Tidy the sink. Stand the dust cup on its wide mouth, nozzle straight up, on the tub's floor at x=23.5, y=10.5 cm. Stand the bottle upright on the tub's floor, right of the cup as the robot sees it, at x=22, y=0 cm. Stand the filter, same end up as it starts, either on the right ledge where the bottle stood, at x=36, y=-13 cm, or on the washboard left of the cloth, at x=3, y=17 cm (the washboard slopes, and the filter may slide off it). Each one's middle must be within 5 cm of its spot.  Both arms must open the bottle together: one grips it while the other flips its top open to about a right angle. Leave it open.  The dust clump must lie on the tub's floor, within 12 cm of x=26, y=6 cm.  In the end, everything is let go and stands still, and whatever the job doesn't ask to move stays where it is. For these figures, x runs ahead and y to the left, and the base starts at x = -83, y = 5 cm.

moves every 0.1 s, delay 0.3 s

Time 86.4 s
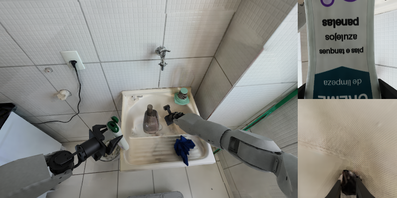C554 R537739375474585545587501549022e597628276 L466640308563536568427499568072e359568208 E495555

R500498501
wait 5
R501496499
R502492497
R502484493
R508480490
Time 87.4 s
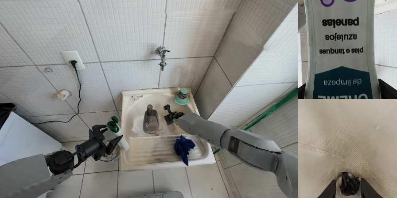C554 R537739376474585546587500549028e598628276 L466640308563536568427499568072e359568208 E495555

R512474490
R514473487
R512471484
R510470484
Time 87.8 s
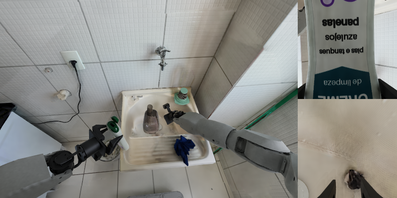C554 R536731374473584546587500550028e604626275 L466640308563536568427499568072e359568208 E495555

R510468485
R511467485501500501500e529493483
R509472488e523495484
R510475486 L504499501500499500490
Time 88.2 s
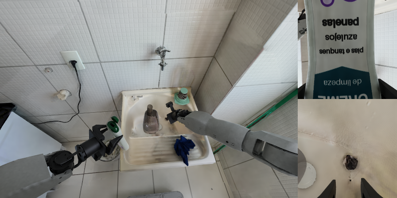C554 R539719370474585546587500550028e616623272 L466640308563536568427499568072e359568208 E495555

R509474483500500500500 L507499502500498500490
R507467483501500502500 L509499502500498500490
R507478491 L508499500
R510479492501500500500 L518499502500497499490
